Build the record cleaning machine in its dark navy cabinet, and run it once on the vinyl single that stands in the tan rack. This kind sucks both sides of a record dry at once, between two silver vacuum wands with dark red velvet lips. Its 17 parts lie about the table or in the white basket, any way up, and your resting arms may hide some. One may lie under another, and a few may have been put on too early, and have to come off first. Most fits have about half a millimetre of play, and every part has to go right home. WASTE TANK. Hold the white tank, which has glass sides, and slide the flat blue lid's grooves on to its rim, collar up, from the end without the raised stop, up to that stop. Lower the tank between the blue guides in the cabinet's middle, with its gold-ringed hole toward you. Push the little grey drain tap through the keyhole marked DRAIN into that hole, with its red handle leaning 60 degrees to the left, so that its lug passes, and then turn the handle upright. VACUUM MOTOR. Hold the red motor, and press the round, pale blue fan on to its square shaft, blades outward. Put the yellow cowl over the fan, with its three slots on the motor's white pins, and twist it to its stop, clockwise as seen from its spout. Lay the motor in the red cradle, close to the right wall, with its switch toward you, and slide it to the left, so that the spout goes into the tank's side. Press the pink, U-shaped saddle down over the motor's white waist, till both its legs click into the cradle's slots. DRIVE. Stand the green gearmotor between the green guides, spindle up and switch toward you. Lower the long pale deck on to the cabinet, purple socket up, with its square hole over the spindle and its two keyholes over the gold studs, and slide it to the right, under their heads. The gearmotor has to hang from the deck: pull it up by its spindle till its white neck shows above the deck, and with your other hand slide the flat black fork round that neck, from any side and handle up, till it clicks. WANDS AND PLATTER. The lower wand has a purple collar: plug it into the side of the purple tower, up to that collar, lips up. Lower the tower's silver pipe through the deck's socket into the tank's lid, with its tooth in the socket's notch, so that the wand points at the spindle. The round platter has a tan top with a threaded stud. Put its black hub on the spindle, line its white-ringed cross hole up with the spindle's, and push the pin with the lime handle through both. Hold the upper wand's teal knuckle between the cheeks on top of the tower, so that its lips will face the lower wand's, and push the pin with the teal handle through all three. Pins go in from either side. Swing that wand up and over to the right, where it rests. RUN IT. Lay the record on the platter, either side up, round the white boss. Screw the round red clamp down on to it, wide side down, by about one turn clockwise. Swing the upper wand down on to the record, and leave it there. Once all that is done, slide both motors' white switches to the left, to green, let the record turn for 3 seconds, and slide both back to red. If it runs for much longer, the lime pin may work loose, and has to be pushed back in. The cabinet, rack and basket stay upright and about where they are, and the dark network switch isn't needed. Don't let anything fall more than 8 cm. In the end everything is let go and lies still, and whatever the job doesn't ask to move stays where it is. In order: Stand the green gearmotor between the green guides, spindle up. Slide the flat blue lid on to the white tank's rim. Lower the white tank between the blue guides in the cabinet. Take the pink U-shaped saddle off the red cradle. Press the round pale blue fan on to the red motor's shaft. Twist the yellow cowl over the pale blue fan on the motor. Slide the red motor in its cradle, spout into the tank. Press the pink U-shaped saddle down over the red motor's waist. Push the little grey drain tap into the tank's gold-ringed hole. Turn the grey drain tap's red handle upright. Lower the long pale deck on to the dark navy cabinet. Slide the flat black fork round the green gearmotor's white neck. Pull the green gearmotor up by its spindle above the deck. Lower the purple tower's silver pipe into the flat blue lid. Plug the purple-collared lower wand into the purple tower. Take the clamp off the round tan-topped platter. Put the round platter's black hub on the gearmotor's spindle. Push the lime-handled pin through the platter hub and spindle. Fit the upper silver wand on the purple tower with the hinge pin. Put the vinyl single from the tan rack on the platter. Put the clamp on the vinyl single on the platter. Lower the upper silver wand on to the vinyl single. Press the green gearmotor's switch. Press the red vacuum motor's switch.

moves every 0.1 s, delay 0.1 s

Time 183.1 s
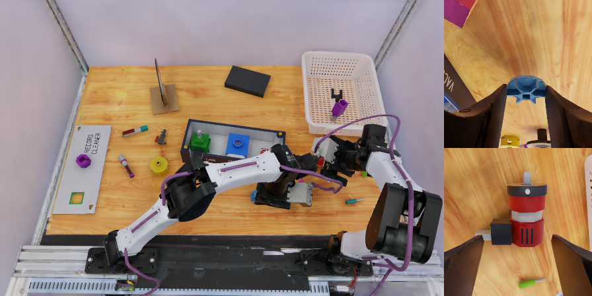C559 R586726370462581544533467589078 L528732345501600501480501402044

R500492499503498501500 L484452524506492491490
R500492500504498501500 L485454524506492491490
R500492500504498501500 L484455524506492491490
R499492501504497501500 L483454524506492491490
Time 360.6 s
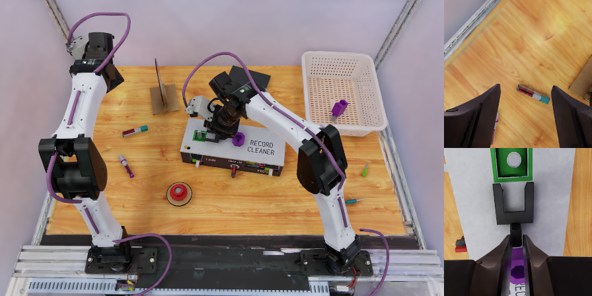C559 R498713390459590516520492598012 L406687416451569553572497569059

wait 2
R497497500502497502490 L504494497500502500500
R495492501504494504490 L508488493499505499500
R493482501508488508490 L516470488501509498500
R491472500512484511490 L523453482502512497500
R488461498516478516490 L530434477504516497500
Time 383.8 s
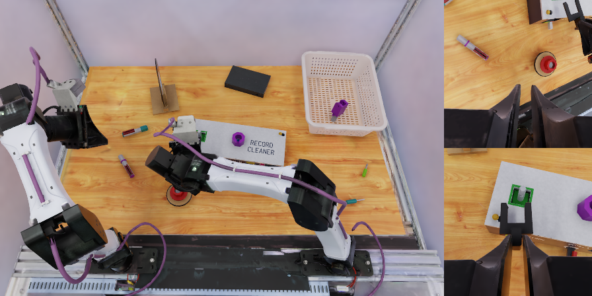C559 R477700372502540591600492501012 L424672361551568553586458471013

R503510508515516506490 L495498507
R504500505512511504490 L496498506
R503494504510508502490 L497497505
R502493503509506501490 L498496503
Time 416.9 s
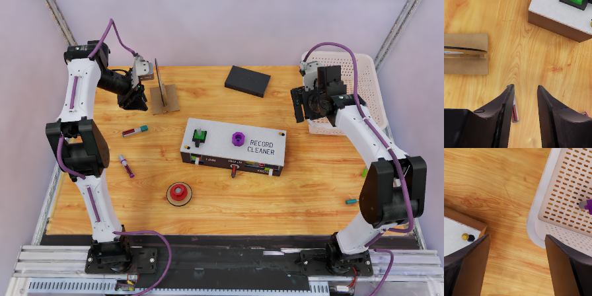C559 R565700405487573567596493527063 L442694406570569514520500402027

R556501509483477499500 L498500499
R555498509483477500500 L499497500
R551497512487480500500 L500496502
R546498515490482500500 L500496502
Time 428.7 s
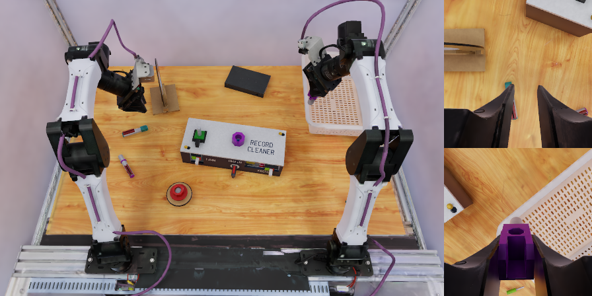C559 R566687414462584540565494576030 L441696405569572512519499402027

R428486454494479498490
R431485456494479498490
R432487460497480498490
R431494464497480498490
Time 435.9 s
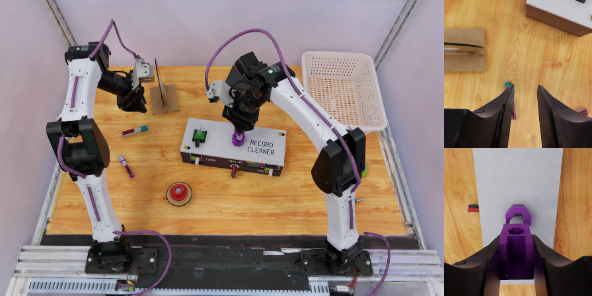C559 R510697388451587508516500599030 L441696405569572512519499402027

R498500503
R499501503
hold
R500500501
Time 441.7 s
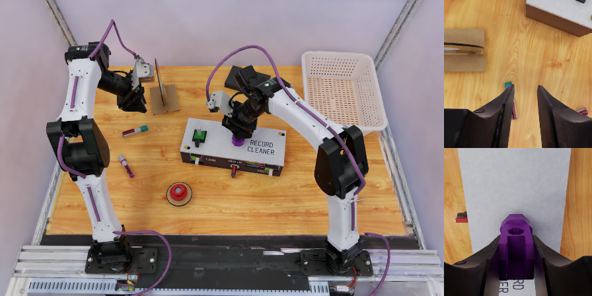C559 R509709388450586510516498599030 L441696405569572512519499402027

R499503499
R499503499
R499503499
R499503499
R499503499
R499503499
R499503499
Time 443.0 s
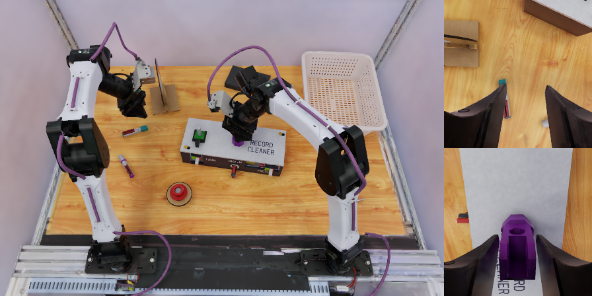C559 R509709388449586509516500599044 L440700404566574512527492404046

R509491496498499498500 L472520479484442524500
R515484494498499497500 L471518480488436525500
R520473493498499497500 L469521483494432522500
R524461495 L468523485498430520500
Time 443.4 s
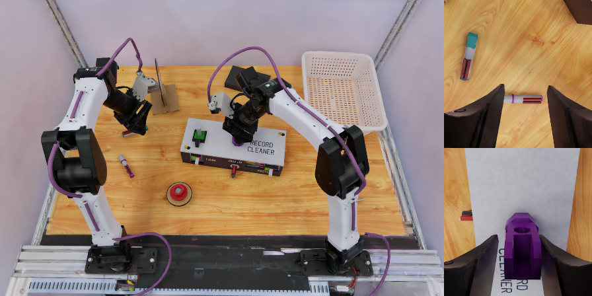C559 R510709386450586506515502599045 L435709392541589519569483430049

R522457498502500499500 L468522487505428517500
R519458499503500500500 L468520489511427515500
R513465498504500500500 L469518489517427512500
R508469498504500501500 L469516490522428511500
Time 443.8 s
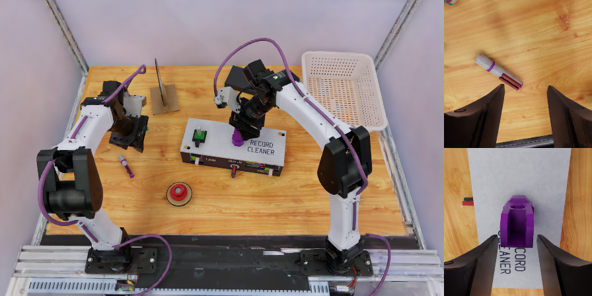C559 R515704387451587505516503599045 L429719380511595528598494484049

R506473499504500501500 L471514491524435509500
R505475500504500501500 L473513492525442508500
R505475500504500501500 L479508496520457506500
R505475501505500501500 L483505498516470506500
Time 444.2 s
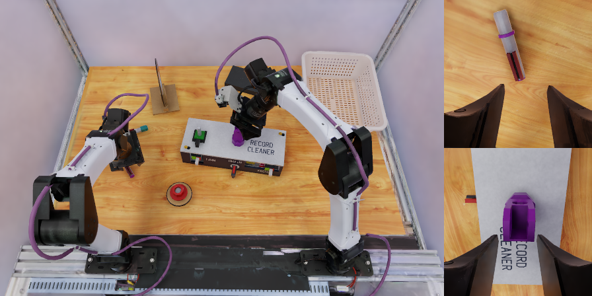C559 R515703386451587504516504599045 L425728370485591537593500537049

R505476501505500501500 L487498507512482505500
R505478501504500500500 L489495509510489505500
R504484500503500500500 L490493511508492505500
R503494500 L490493510507494505500
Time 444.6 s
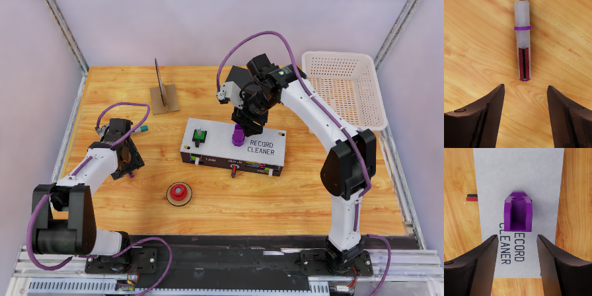C559 R516697387449586508515500599045 L423730368478589540586498552049

R503504499 L490494508506495506500
R502507500 L491494508505495506500
R501507501 L491494507505496505500
R501507501 L493495505503497504500
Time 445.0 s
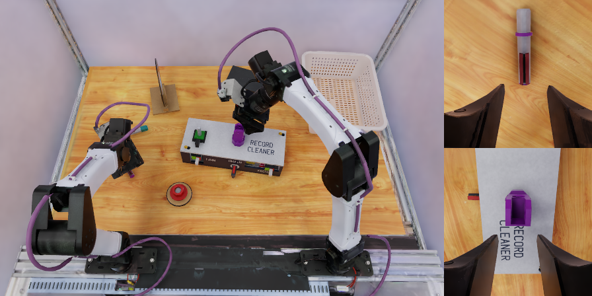C559 R516695386449586508515499599045 L422729369475587542584498554049

R501507501 L495497503502498502500
R501506501 L497499501
R500506501
R500506500
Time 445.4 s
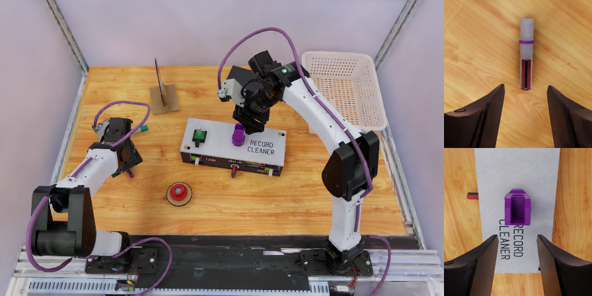C559 R517695387449586509515499599045 L421728370471585544583499556049

R500506500
R500506500
R499505500
R499504501
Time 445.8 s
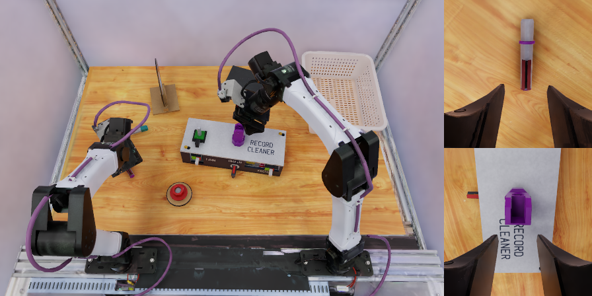C559 R517696386450586508515499599045 L421728370471585544583499556049

R499503501
R499503501
R499502501
R499500502
R499499502
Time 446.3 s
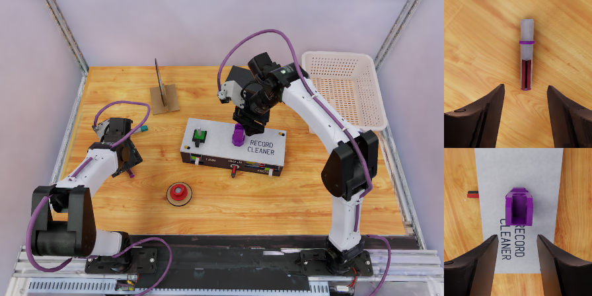C559 R517697386450587507515500599045 L421728370471585544583499556049

R499499501
R499498501
R499498501
hold
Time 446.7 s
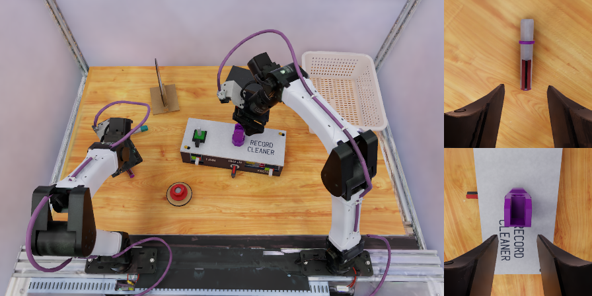C559 R517697387450586508515500599045 L421728370471585544583499556049

hold
L499504504501501500500
L497507510502500500500
L494513513
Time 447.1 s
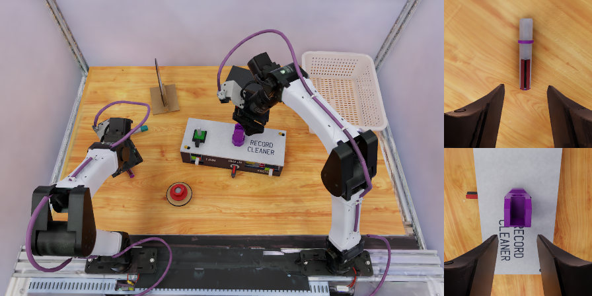C559 R517697387450586508515500599045 L421728371472585544583498556049

L492517514
L492516512
L493513510
L495511509
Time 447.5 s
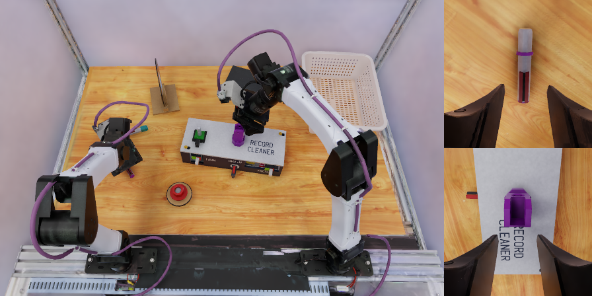C559 R517697387450586508515500599045 L420732373472585544582498557049

L495511508
L495511506
L495511504499501501500
L494511502
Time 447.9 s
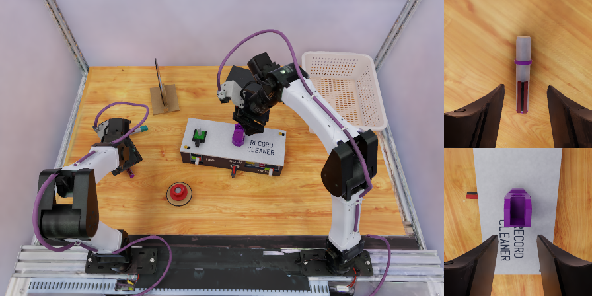C559 R517697387450586508515500599045 L419735375472585544582497557049

L495510502499500501500
L496507502
L497505502
L497504501
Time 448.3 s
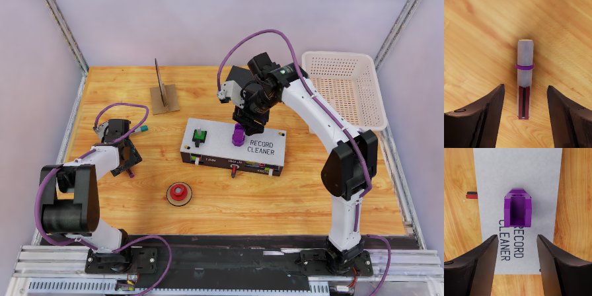C559 R517697387450586508515500599045 L418736375472586544582498557049

L497504500
L497504500
L497504500
L497503500
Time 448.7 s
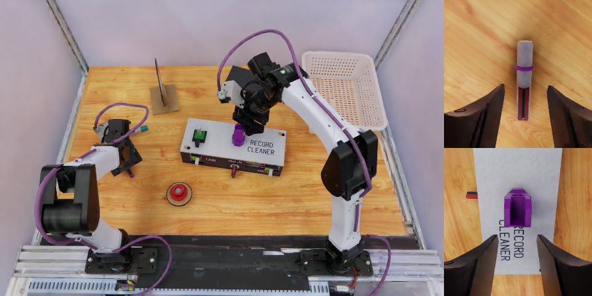C559 R517697387450586508515500599045 L418737376472585544582498557049

L498502500
hold
hold
hold
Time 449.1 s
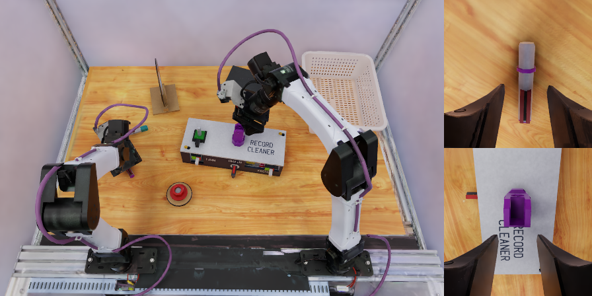C559 R517697387450586508515500599045 L418737376472585544582498557049

L500500500499500501460
L500500500499500501460
L500500500499500501460
L500499500500500501485
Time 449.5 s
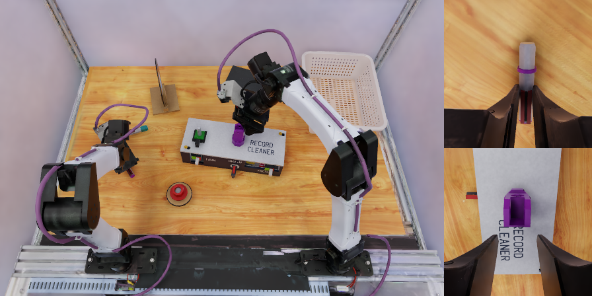C559 R517697387450586508515500599045 L418738375472585544582498557015

L500499500500500501485
L499499500500500501485
hold
hold
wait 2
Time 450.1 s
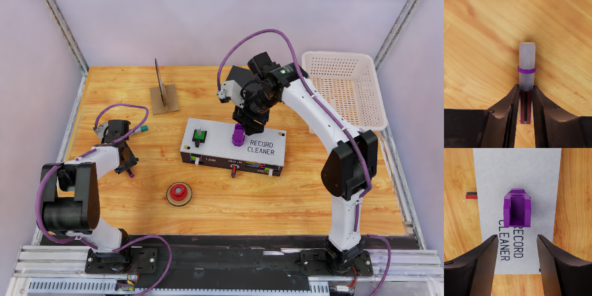C559 R517697387450586508515500599045 L417738375471585544582499557015

hold
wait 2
R502499499 L501495495497501499490
R505497499499501499500 L501491490495501499490
R510493500499503499500 L506476488492505499490
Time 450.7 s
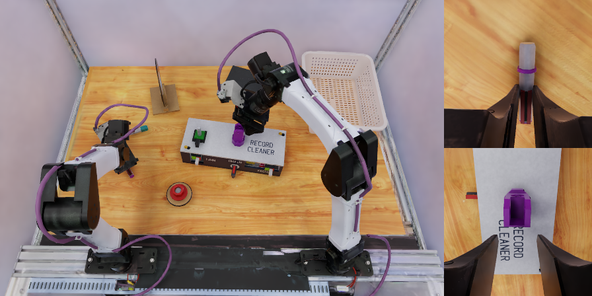C559 R517697387450586508515500599045 L417738375471586543582500557015

R514490501499504499500 L511461487491510499490
R519489502498505499500 L520440493492518499490
R522488501498506499500 L528428497492525498490
R523486501498506499500 L536423496490530497490
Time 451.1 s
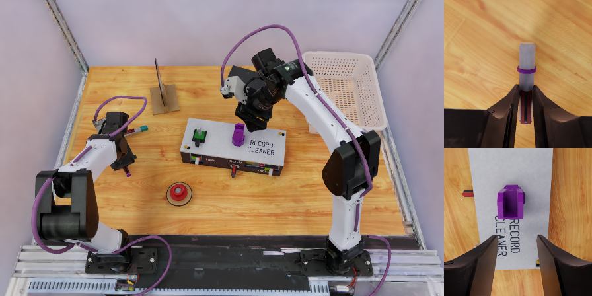C559 R519694389450586510518499598045 L419727374473588539587505550015

R522486499497505499500 L538423493487533497490
R523484499498506499500 L539425491486535497490
R523483500498506499500 L540427491486536498490
R527487501498507499500 L548443494486543498490
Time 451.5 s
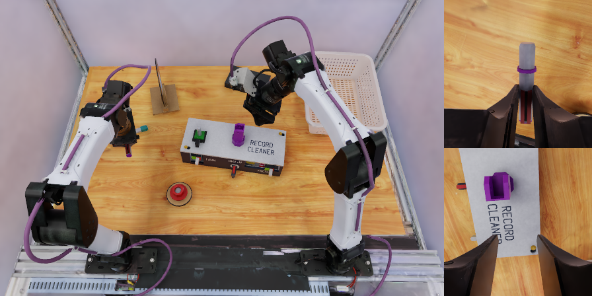C559 R525689391450586514524498597045 L429700378485589543597506522015

R530487503498508499500 L554457496486549498490
R536492506498510499500 L564477497487558497490
R541495508498511499500 L571488500488564497490
R549498511498513499500 L576496500490568495490
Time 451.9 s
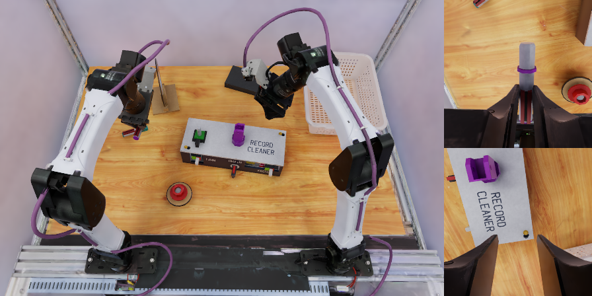C559 R533686395452586518532498595045 L444686382502593538597508476015

R556498513498515499500 L579498501492570494490
R564500517500517500500 L578497502495569491490
R570502521500519500500 L577496503497567489490
R566510520500518500500 L569500504500558488490
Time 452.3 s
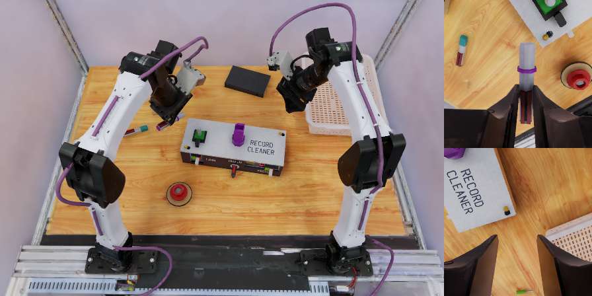C559 R551686401456586525548498588045 L466686387523595523563503423015

R559517520500516500500 L562506504501549488490
R539520514500510500500 L549515500501538489490
R523523508498506500500 L541519500501530489490
R509522502496502500500 L536522500501526489490
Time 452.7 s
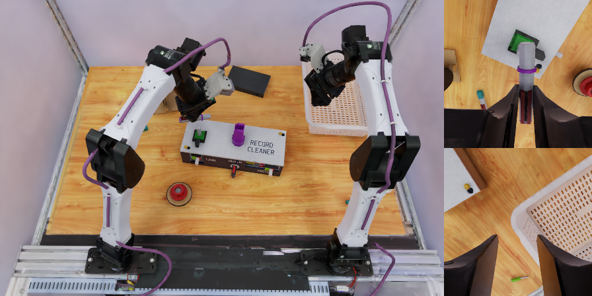C559 R570686406461585535562497578045 L481690390536593510523501403016

R501517500496501500500 L535526500500524489490
R500514500497500500500 L535531499499523490490
R499513499 L535532498498522490490
R500513499 L533529496498520490490
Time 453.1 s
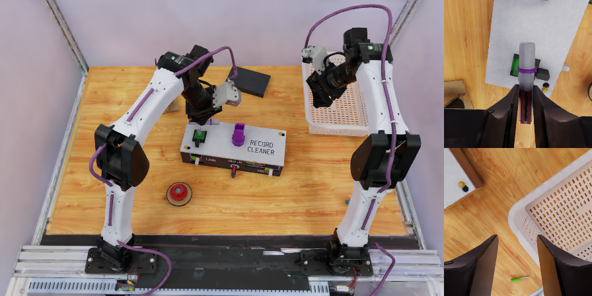C559 R571688406461586534563497578045 L487697391540591504505503400016

R500513499 L531525496498518490490
R500511499 L526519495497514492490
R500508500 L522514494496510493490
R500504500 L517508492495507493490
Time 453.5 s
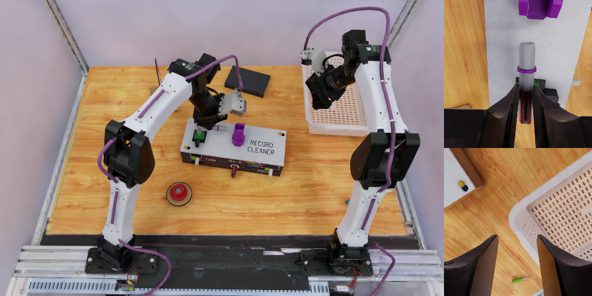C559 R571691406461586533563499578045 L492706392543590498489503401016

L515502492496504493490
L514502492496504493490
L514502493495503494490
L513503492495503494490
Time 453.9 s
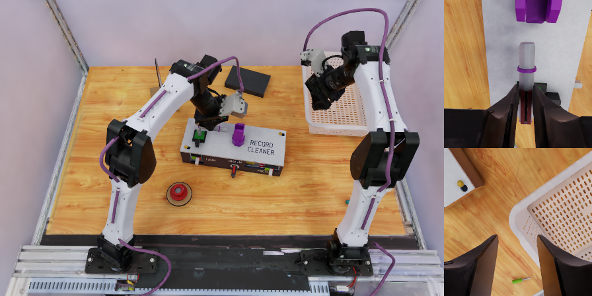C559 R571691406461586532563499578045 L493707392543590497486503401016

L513503491495502494490
L512502491495502494490
L510503492495502495490
L506503494496501497490
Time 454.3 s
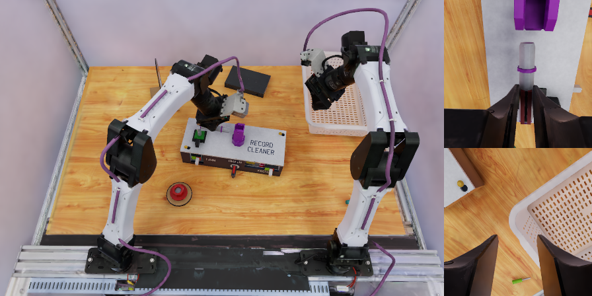C559 R571691406461586532563499578045 L495707392546589495485502401016

L502500497
L498497499
L497496499
L497496500
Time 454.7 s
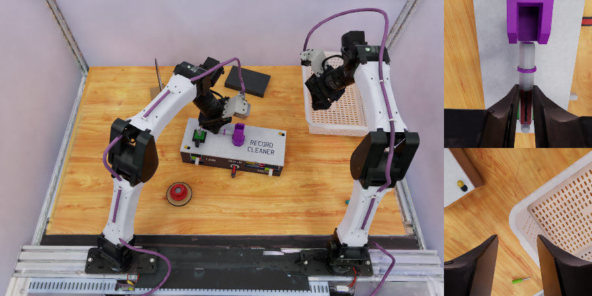C559 R571691406461586532563499578045 L497708390548587491483499401016

L497496500
L498494501
L498494501
L498495501
L498495501
L498495501
L498495501
L498495501
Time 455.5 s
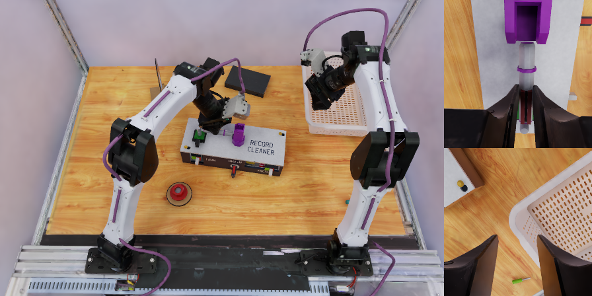C559 R571691406461586532563499578045 L497709390548587491483499401016

L499496501
L499498501
hold
hold
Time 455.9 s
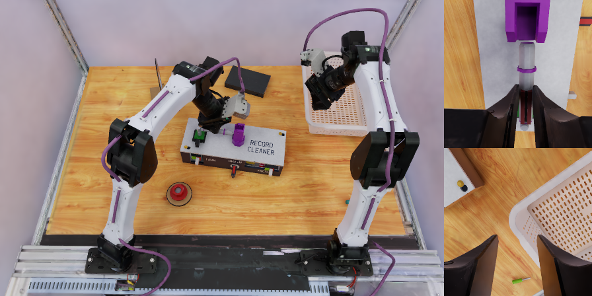C559 R571691406461586532563499578045 L497707390548587492483500401016

hold
hold
hold
hold
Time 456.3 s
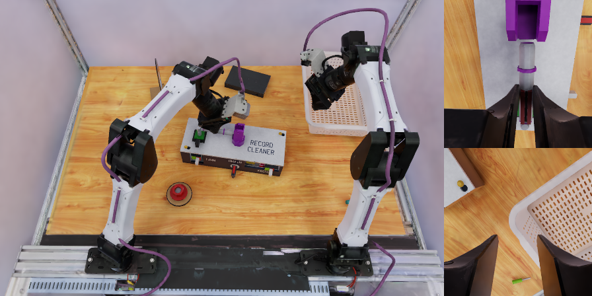C559 R571691406461586532563499578045 L497707390548587492484500401016

L504500500500501497490
L507500500499503495490
L507500499499503494490
L508501498498503495490
L508501498499502496490
L509502498499502496490
L510502498499502497490
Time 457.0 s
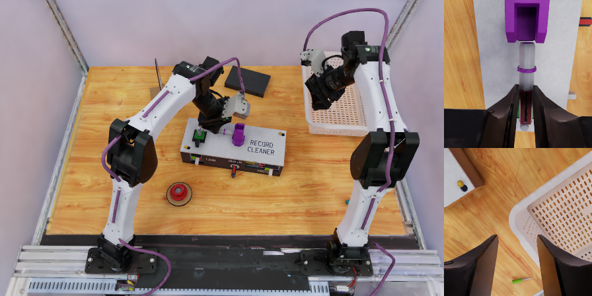C559 R571691406461586532563499578045 L497707390549587491483500401016

L509502499499502497490
L508502499499502497490
L508502499499502497490
L508502499499502497490
L508502499499502497490
L508502499499502497490
L507502500499501497490
L505502501
L504502501
